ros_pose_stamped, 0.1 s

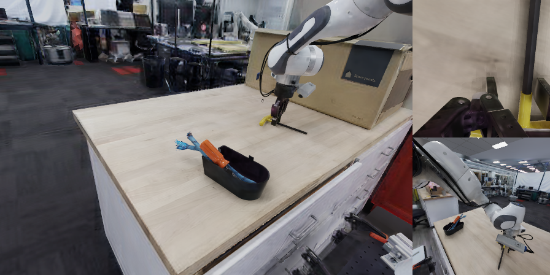R 626 -239 11, 1 0 -100, -29 96 0, 41. Camera 104 560 393, 68 -55 -48, -59 -80 8
pose: {position: {x: 0.6255, y: -0.2388, z: 0.0114}, orientation: {x: -0.146, y: 0.989, z: -0.001, w: 0.005}}
gripper: {position: 0.0411}

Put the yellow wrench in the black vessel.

pose: {position: {x: 0.6162, y: -0.2337, z: 0.0133}, orientation: {x: -0.149, y: 0.989, z: -0.004, w: 0.000}}
gripper: {position: 0.0012}
